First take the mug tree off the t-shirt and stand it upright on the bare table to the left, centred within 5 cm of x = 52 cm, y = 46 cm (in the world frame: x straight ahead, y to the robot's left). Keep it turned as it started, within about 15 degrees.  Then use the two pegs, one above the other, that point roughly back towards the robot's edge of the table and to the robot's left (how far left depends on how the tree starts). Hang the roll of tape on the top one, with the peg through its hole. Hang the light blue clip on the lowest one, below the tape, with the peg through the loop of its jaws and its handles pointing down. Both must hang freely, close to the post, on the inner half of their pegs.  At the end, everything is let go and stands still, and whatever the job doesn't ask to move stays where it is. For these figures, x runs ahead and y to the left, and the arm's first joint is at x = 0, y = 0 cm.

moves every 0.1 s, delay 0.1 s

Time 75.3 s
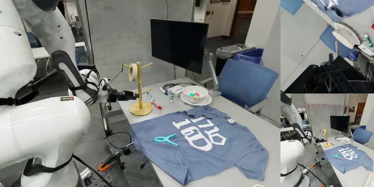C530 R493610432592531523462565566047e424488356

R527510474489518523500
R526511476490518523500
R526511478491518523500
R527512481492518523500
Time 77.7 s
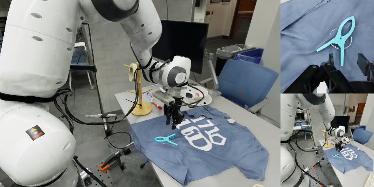C530 R534636396485597481458511590047e475494351

R512521507504501509500
R511518507503501507500
R511517507503501507500
R510517507503501506500
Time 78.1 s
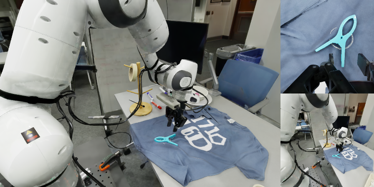C530 R536640395479596483457506590047e480497351

R511518506504502507500
R510517505503502506500
R509515506503502505500
R508513507502502503500
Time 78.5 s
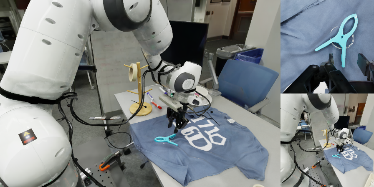C530 R536641395475596485456502590047e482498350

R507512508502502503500
R506511508501502502500
R506511507501502502500
R507510506
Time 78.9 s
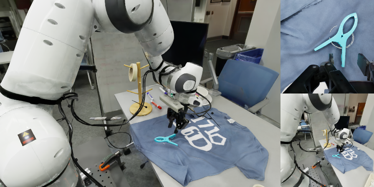C530 R537642396474595486456501590047e483499351

R507508504
R505504501
R504500500
R501498499
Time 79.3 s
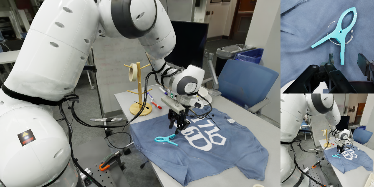C530 R538645397472595487457500590047e485502352

R499496499
R498497499
R498497499
R498497499
R498497499
R498497499
R498497498
R498497498
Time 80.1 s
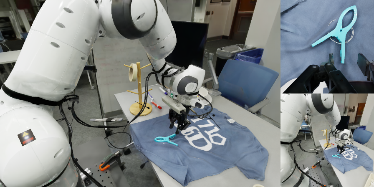C530 R539645397472595487457500590047e485503352

R498498498
R498498498
R498499498
R498500498
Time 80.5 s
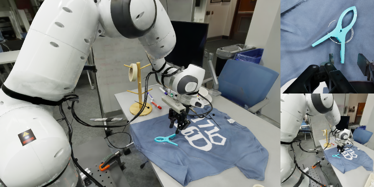C530 R539644397472595487457500590047e485502352

hold
hold
hold
R502501501
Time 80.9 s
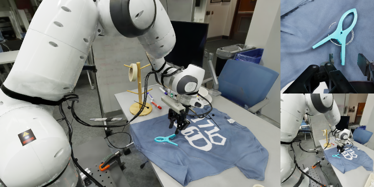C530 R538644397472595487457500590047e484502352

R502501501
R501507501
R501513501501501500500
R501519501
R501524502
R502527503
R503526504
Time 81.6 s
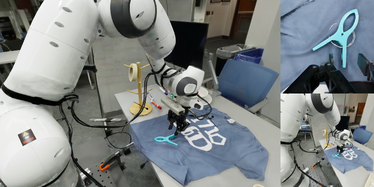C530 R537646396472595486458500591047e485502352

R503524505
R504519506
R504517507
R504517508
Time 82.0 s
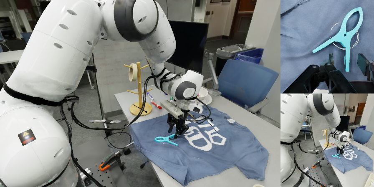C530 R537651395472595486458501591047e486505353

R504519508501501500500
R504519508
R505517508
R505514509
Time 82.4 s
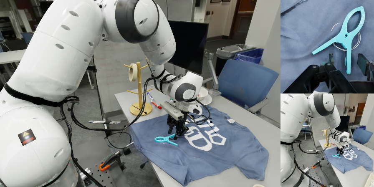C530 R536653394472595486458501591047e486506354

R506512510
R506511510
R505510508
R503508505
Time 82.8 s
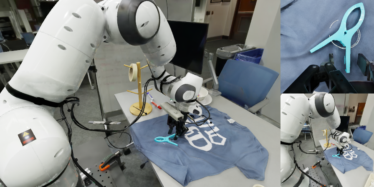C530 R537654396472595486458501591047e487507355

R502505502
hold
hold
R500497499
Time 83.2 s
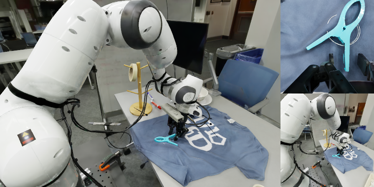C530 R538657397472595487459500591047e488509355

R499497499
R498497499
R498497499
R498497499
R498497499
R498497498
R498497498
R498497498500500500460
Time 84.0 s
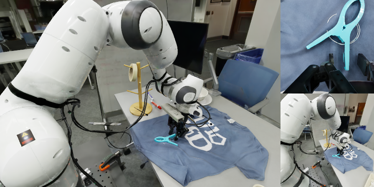C530 R538657397472595487459500591047e488509355

R498497498500500500460
R498498498500500500460
R498499498500500500466
R498499498500500500476
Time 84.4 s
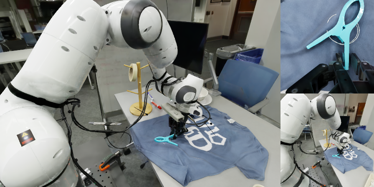C530 R538656397472595487459500591024e488509355

R499500499500500500486
R500500500500500500494
R501500500500500500494
R501500500500500500494
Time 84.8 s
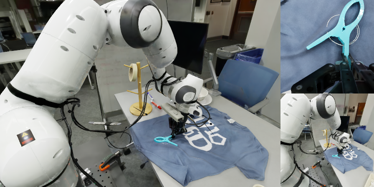C530 R538656397472595487459500591006e488508355

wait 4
R501495500
R501489500
R501479500
R500471499
R498470497
R497472496
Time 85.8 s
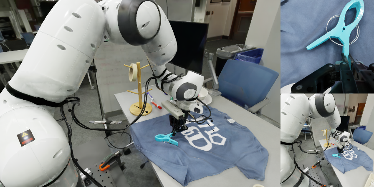C530 R539651398473595489459499591006e487506354

R496482494
R496490493
R497497493
R497500493
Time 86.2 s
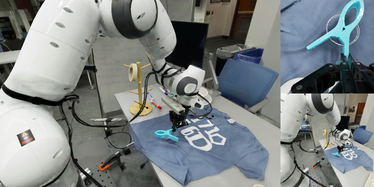C530 R538645398472596490459498591006e485502352

R498500494
R499499495
R500499496
R501499497
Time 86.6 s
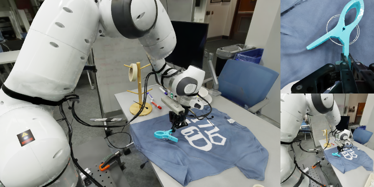C530 R538646397472595489459498591006e485502352

R501499498
hold
hold
hold
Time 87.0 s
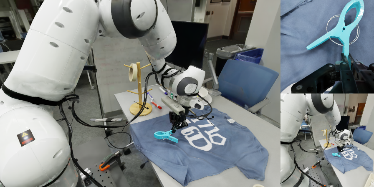C530 R538646396471595488459500591006e485502352

hold
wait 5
R500499500499497500494
R498497499499494500494
R495494497497489500494
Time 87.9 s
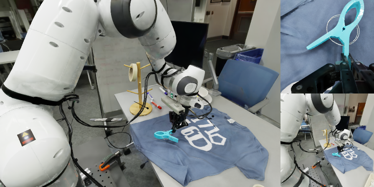C530 R538645396472595486458501591006e485502352

R493490495496484500494
R490487493494478501494
R489485492494475501494
R488484491493473501494
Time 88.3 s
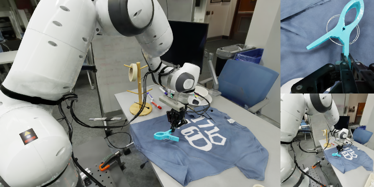C530 R536643395475594477445506583006e482501353

R487485490493473501494
R485486488493472501494
R483487487492472501494
R482487486492472500494
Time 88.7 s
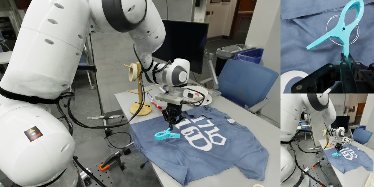C530 R533639393482592464428512568006e479499354

R481487486491473500494
R479487486491473500494
R478488486491473500494
R478488487491473500494
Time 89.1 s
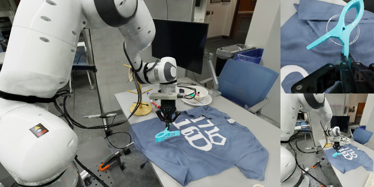C530 R529635390495587451413520546006e473496356

R477489487490473500494
R476489488490473500494
R476490489489473500494
R475491490489473499494
